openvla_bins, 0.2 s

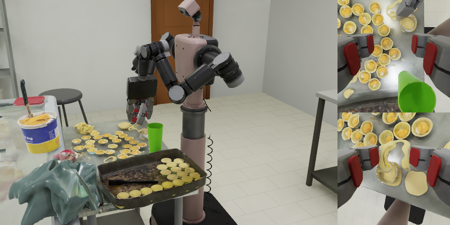R -188 62 2050, -24 96 -16, -49 2 87, 58. L -159 25 1884, -13 73 68, 95 -10 29, 83. Base. Camera 845, 0 -94 -34

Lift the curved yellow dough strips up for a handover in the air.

128 109 120 127 128 129 138 128 128 128 128 128 128 206 128 128 128
